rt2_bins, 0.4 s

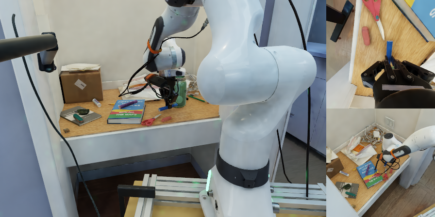R 624 225 34, 4 -4 -100, 74 67 1, 17. Camera -465 144 482, 92 9 -39, 10 -99 0

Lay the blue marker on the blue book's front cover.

0 95 161 150 128 128 128 255
